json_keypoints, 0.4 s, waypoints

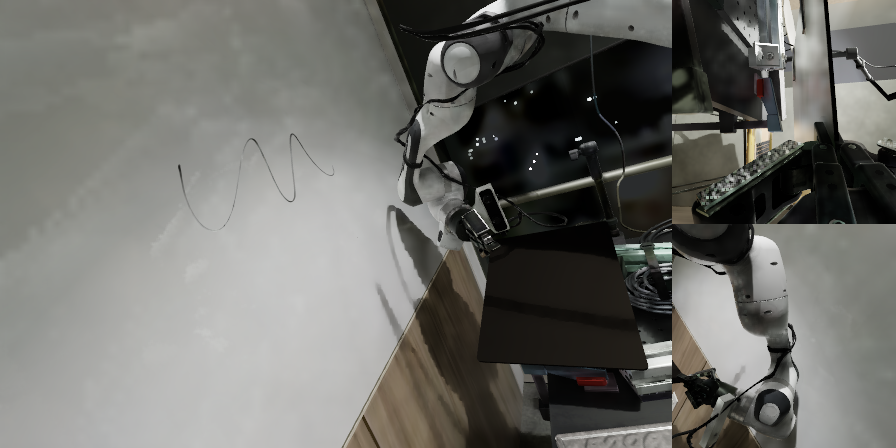R 394 -92 129, -54 83 -16, -1 19 98, 4. Camera 216 595 444, 61 -78 -18, -76 -49 -43
{"arm": {"points": [458.4, -191.5, 149.0, 394.1, -94.5, 117.4, 393.9, -89.9, 141.0]}}

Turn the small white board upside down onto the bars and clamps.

{"arm": {"points": [479.4, -193.9, 70.3, 406.4, -98.4, 64.1, 407.4, -98.4, 84.1]}}
